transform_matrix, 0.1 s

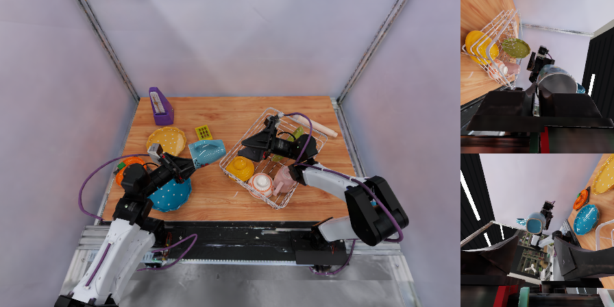R 246 -17 289, 20 96 18, 19 14 -97, 86. L 201 137 266, 70 -71 -7, 11 2 99, 6. Camera -113 11 855, 51 3 -86, 2 -100 -2
right matrix: 0.961 0.188 0.203 0.246 -0.231 0.140 0.963 -0.017 0.153 -0.972 0.178 0.289; gripper: 0.086
left matrix: 0.708 0.114 0.697 0.201 0.700 0.020 -0.714 0.137 -0.095 0.993 -0.066 0.266; gripper: 0.006

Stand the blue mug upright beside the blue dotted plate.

right matrix: 0.949 0.282 0.142 0.248 -0.142 -0.023 0.990 -0.020 0.282 -0.959 0.018 0.268
left matrix: 0.744 0.194 0.639 0.188 0.668 -0.223 -0.710 0.136 0.005 0.955 -0.295 0.243; gripper: 0.000
